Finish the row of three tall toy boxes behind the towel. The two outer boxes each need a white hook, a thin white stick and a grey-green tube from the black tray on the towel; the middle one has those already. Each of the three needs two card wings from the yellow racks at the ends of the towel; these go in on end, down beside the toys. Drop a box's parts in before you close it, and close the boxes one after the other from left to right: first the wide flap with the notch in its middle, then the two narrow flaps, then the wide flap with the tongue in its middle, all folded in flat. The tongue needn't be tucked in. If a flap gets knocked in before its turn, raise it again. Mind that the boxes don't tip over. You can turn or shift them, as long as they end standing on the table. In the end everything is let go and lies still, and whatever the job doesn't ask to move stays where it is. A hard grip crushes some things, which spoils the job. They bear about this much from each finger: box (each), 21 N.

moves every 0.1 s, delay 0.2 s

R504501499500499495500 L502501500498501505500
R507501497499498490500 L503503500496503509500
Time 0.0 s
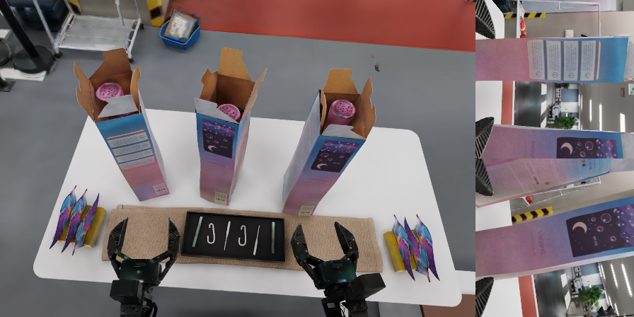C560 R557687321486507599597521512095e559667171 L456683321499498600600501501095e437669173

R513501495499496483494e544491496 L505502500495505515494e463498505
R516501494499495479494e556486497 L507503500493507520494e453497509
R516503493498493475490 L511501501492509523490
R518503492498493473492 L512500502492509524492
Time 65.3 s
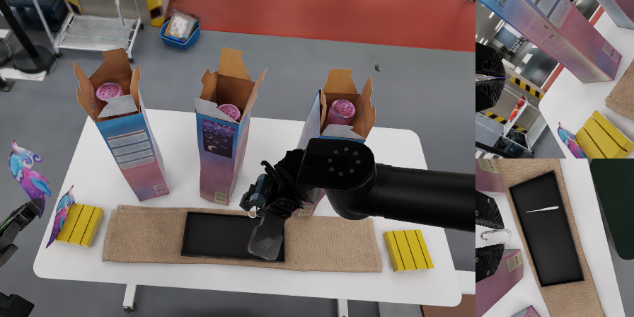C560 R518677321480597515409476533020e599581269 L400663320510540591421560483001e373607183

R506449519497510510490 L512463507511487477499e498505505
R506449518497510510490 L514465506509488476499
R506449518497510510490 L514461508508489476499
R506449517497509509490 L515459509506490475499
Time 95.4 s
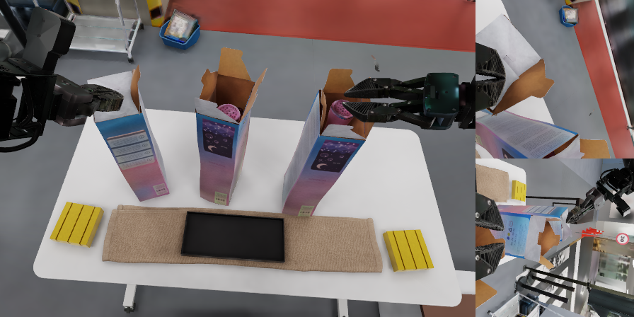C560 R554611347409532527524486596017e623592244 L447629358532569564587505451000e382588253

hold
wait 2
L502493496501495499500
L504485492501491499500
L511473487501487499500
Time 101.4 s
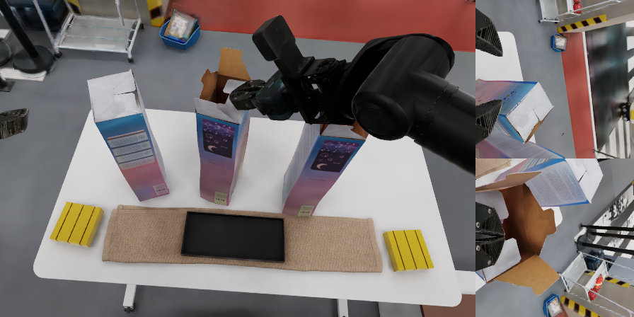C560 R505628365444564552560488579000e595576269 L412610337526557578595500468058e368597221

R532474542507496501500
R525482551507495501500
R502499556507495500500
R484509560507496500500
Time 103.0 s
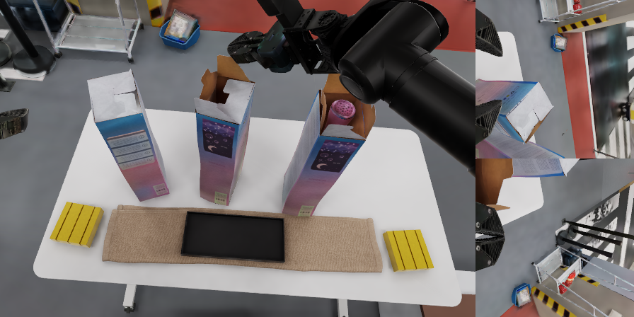C560 R501619385438555556552475582000e584578276 L412610337526557578595500468059e368597221

R495514472
R498519477
R502521485
R503521490
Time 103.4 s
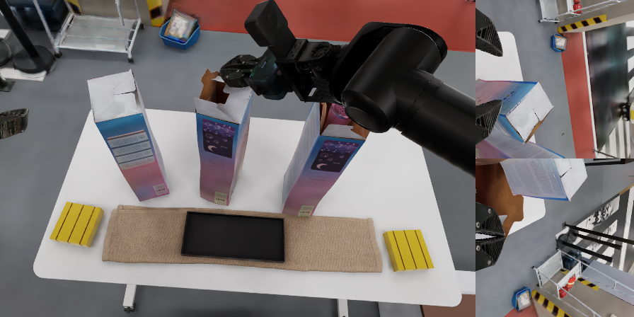C560 R498624372438555556551474582000e592578272 L412610337526557578595500468059e368597221

R503514496
R501508497
R500492495499503500500
R499481491498506501500
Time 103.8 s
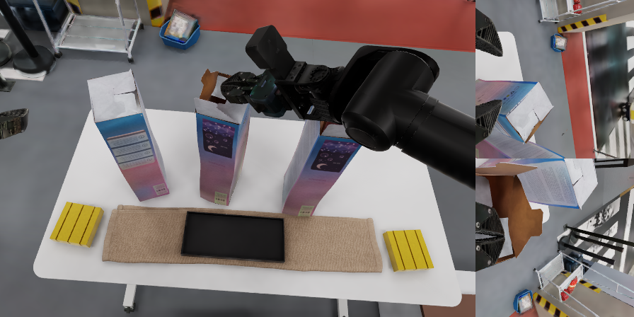C560 R498630369437555555551475582000e595580271 L412610337526557578595500468059e368597221

R494460483497510502500
R491450475496514502500
R481451461496515502500
R474461450495515502500
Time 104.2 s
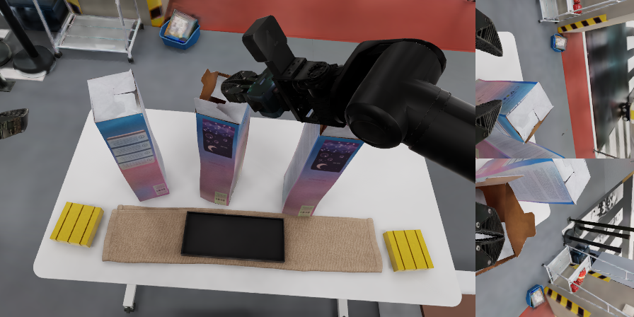C560 R499622365444557560562480576000e595576270 L412610337526557578595500468059e368597221

R474485451495513501500
R476502457496511501500e489487498
R483524472497506500500e494499503
R490535486
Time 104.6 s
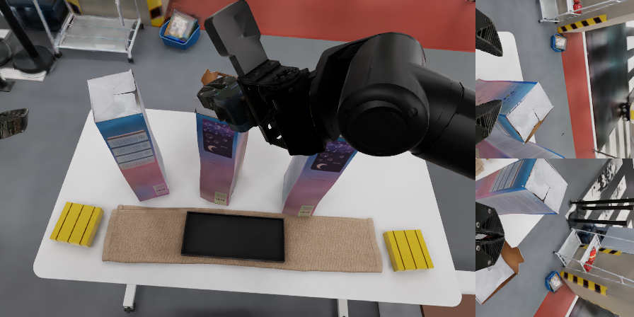C560 R488612346458561567580489559000e590568268 L412610337526557578595500468059e368597221

R501527512
R508513530
R514503540
R514506536
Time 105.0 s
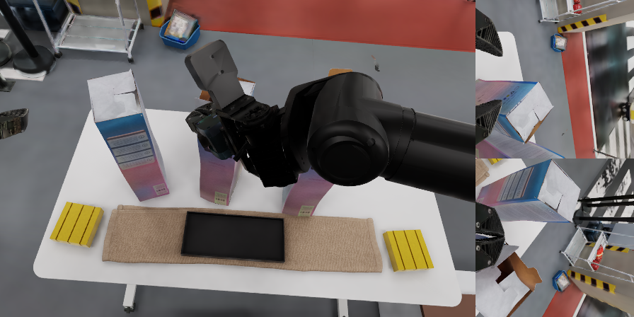C560 R487620347459562567580488559000e589570270 L412610337526557578595500468059e368597221

R515513525
R516518516
R516521507
R515519502
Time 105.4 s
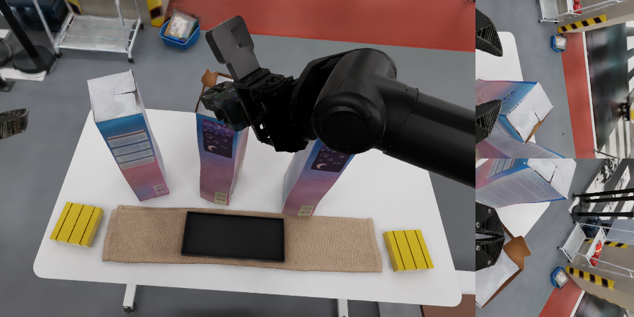C560 R493624360459562568580488559000e589572271 L412610337526557578595500468059e368597221

R508513498
R502508498
R499503499
hold
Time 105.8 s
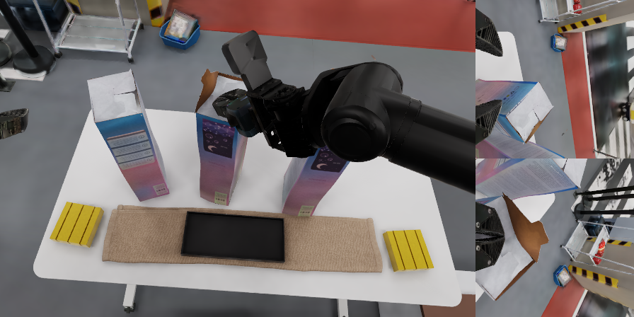C560 R497629360460562567580489559000e592575271 L412610337526557578595500468059e368597221

hold
hold
R498491494499503502500
R496483488499507503500
R487469483499511505500
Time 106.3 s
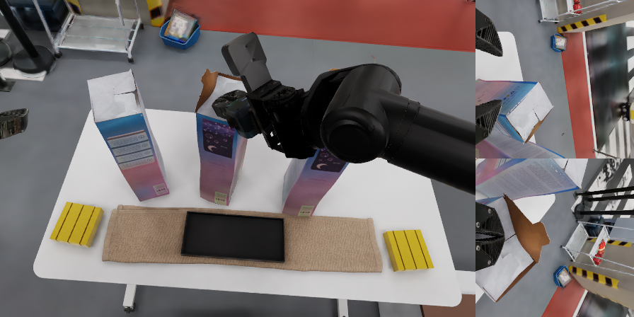C560 R497630359461563567582490557000e591575271 L412610337526557578595500468059e368597221

R480461480499514506500
R462466493499516506500
R448476507498517507500
R449496527497517507500
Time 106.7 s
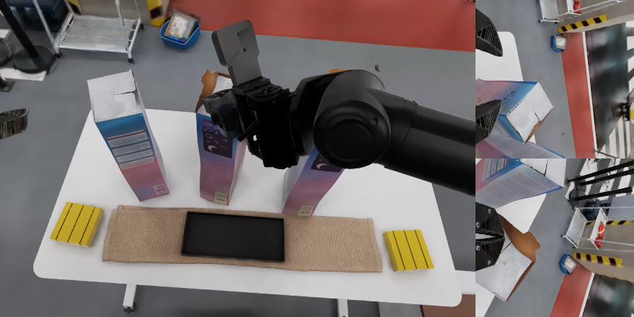C560 R492619355470562573591497541000e587572272 L412610337526557578595500468059e368597221

R459510542498517507500
R476518542498510503500
R486519534499503500500
R506508519
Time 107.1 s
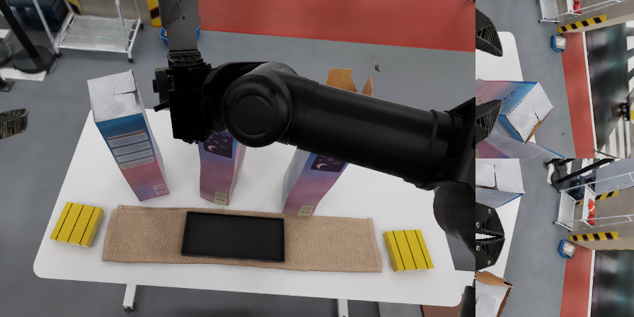C560 R473619368481562576598507519000e565572279 L412610337526557578595500468059e368597221

R519502501
R523497494
R522494494
R525495492
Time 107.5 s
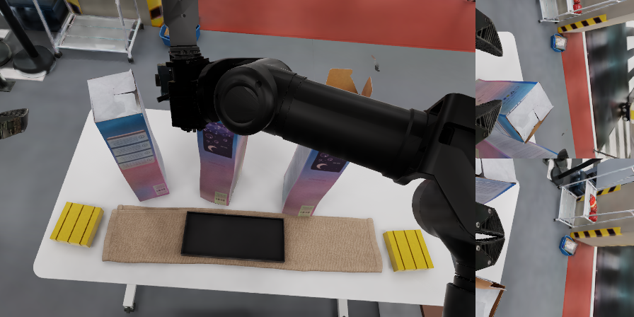C560 R479621372482562577598506518000e564574280 L412610337526557578595500468059e368597221

R531495491
R534500490
R533505490
R527512491
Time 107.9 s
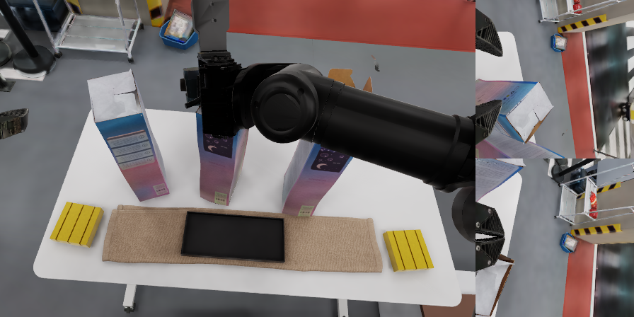C560 R490620368482562577598506518000e576574278 L412610337526557578595500468059e368597221

R521518492
R512522494
R507522496
R502515497
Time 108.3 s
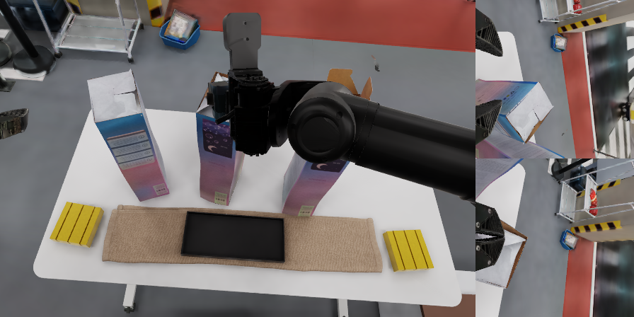C560 R498626365482561577598506517000e585576275 L412610337526557578595500468059e368597221

R501509498
R500502500
hold
hold
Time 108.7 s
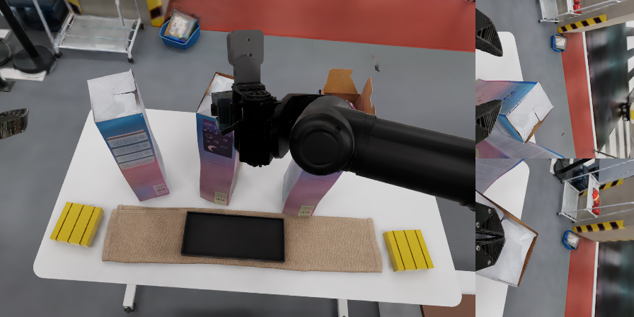C560 R499630364482561577598506518000e586578275 L412610337526557578595500468059e368597221

hold
R509494499500497500500
R518487498500494499500
R535476498501490498500
R543470496501486498500
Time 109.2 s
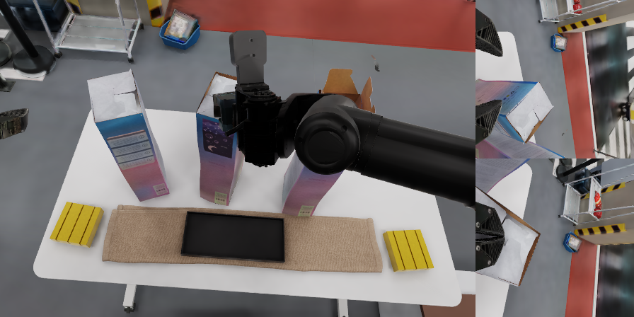C560 R501630364480562576598506521000e589578274 L412610337526557578595500468059e368597221

R555469497502487498500
R559472496502486497500
R560475495501486497500
R560476496501486498500
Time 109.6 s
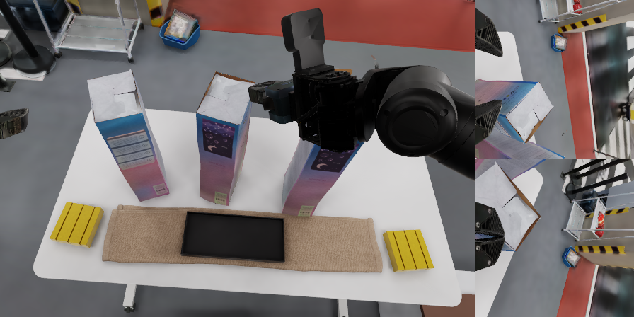C560 R520619360465563570590501544000e604575261 L412610337526557578595500468059e368597221

R559477496502486498500
R559478495502486498500
R559481494501485498500
R560484494501485498500
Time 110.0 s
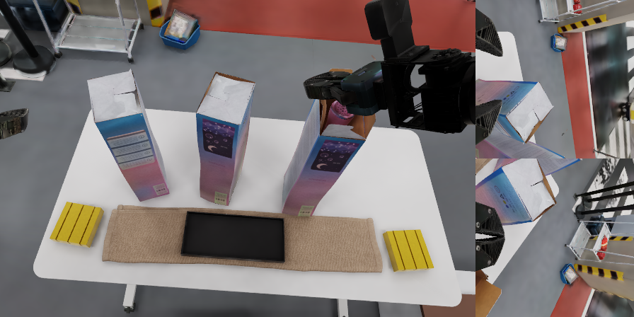C560 R544612357453564561577497564000e614576250 L412610337526557578595500468059e368597221

R560489495501485497500
R558493495501484497500
R550506496501489498500
R545519498500494499500
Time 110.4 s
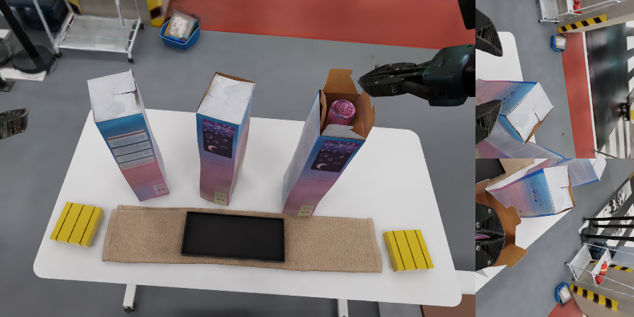C560 R567607354442565548558493581000e619579244 L412610337526557578595500468059e368597221

R525535498
R510545500
R483533499
R466516500
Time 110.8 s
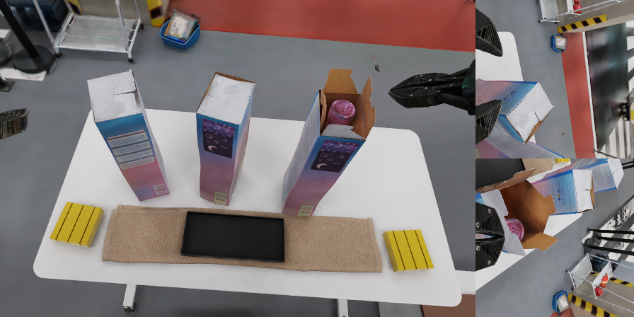C560 R578618354440566546554491584000e622583242 L412610337526557578595500468059e368597221

R462508501
R468512502
R480518501
R486520500
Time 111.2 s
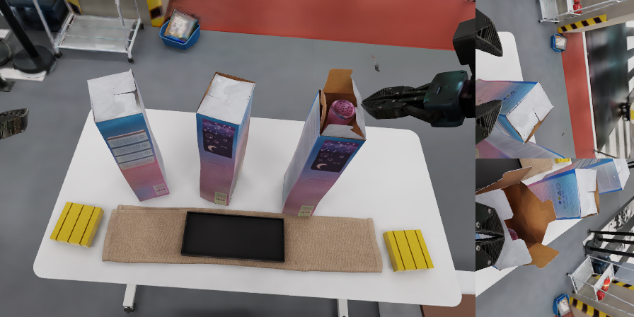C560 R568623354440566545554492584000e622585243 L412610337526557578595500468059e368597221

R494514499
R498508499
hold
hold
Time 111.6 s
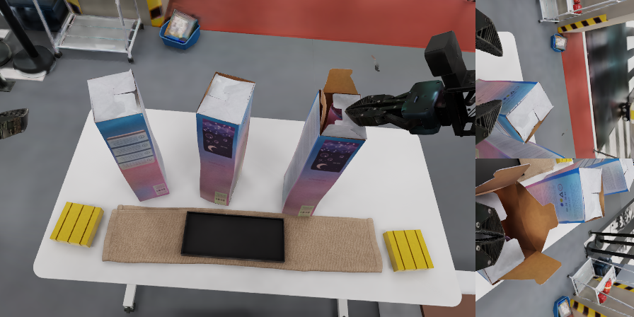C560 R563630355440566545554492584000e621586244 L412610337526557578595500468059e368597221

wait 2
R506494507
R512487513501501500500
R522475525503502499500
R529467532503501499500
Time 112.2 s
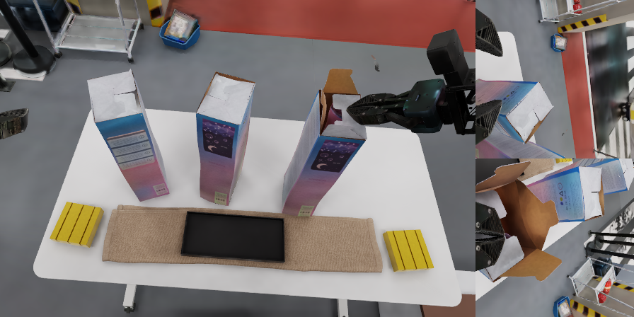C560 R566628357440566545554492584000e620585246 L412610337526557578595500468059e368597221

R520471545504502499500
R508481554504503498500
R483497554503501498500
R466505554503501498500
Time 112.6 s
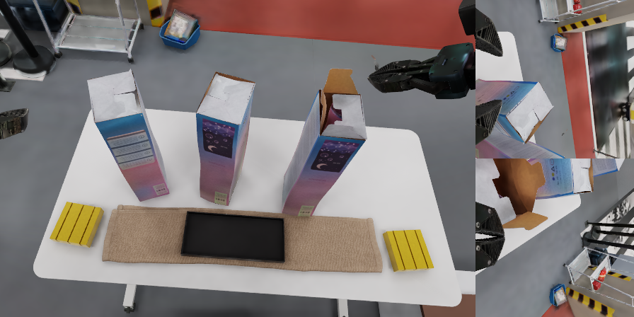C560 R574617373442565550556487582000e611581256 L412610337526557578595500468059e368597221

R461511538
R464510523
R482503500
R492498483
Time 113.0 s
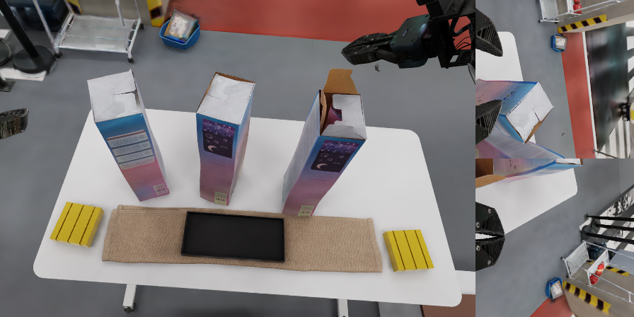C560 R562620388444565552556484581000e599581269 L412610337526557578595500468059e368597221

R500492475
R499491474
R496494468
R496497462
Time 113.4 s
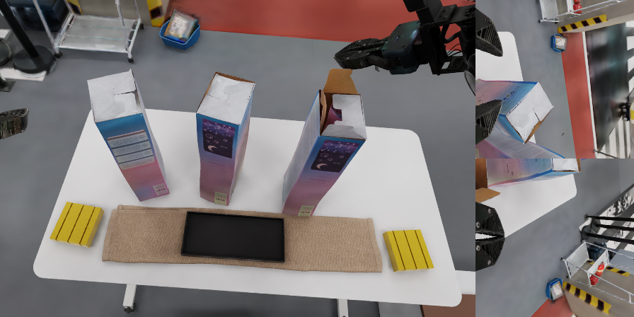C560 R559619381444565552556484581000e605580263 L412610337526557578595500468059e368597221

R497502460
R497505461
R499513469
R500519476
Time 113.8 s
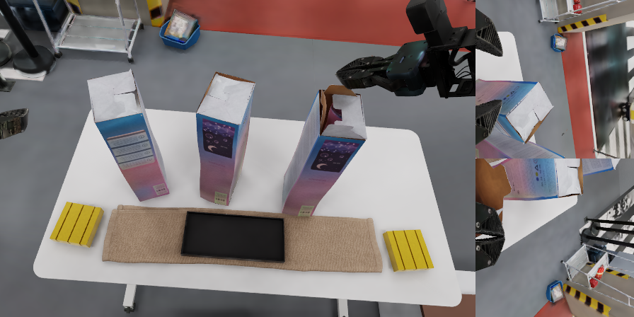C560 R557620367444564552557484581000e614580253 L412610337526557578595500468059e368597221

R502522485
R502521491
R502515496
R501509498
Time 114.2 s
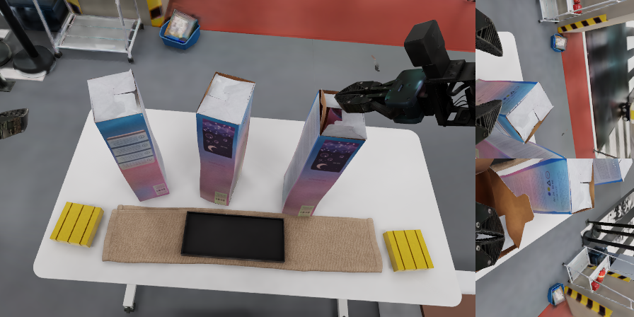C560 R557627361444564552556484581000e619583247 L412610337526557578595500468059e368597221

R500493495499503501500
R499481491499505501500
R496462481500508501500
R493452473500510502500
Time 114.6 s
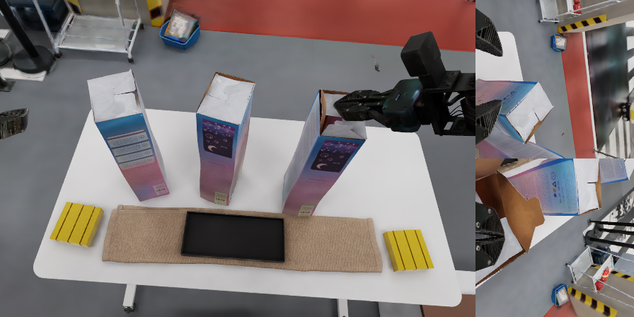C560 R558628358445565553560486579000e620584244 L412610337526557578595500468059e368597221

R490453459501511502500
R489461450500512501500
R489482450500511501500
R491497457501509501500
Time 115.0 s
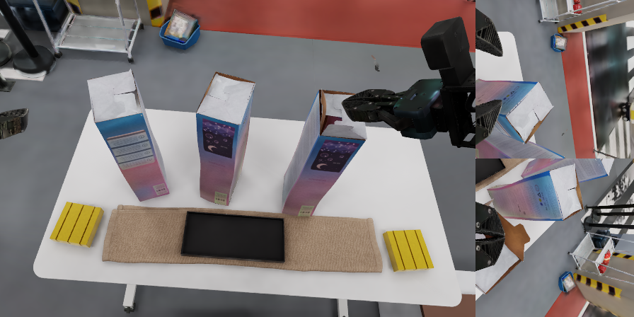C560 R554613342454565560573491567000e623582237 L412610337526557578595500468059e368597221

R495521471500505501500
R496531485
R499525510
R502511531
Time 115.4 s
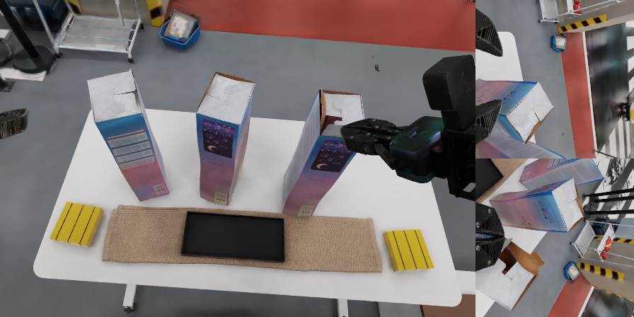C560 R551617331458564565579490561000e626584232 L412610337526557578595500468059e368597221

R503504540
R505506537
R507513528
R510518522
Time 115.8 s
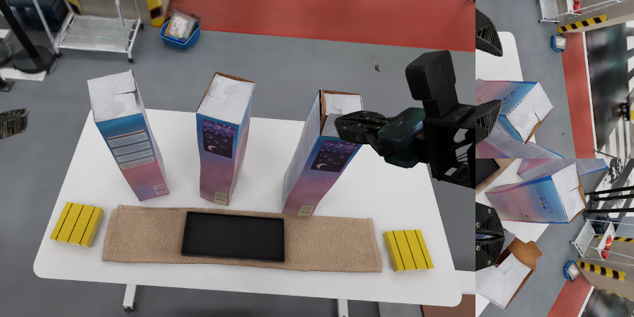C560 R553621344458564564579490561000e624584236 L412610337526557578595500468059e368597221

R510522512
R508521506
R504514502
R501508500
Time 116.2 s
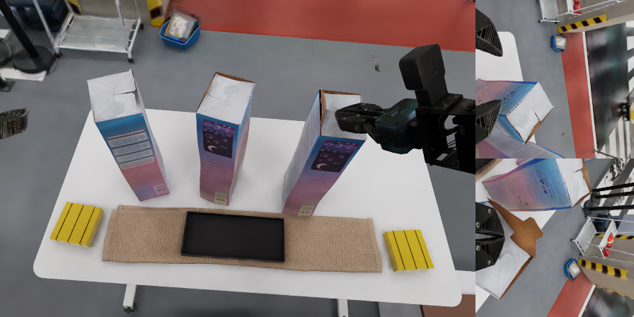C560 R557627351458564565579490561000e623585239 L412610337526557578595500468059e368597221

R500503499
hold
hold
hold
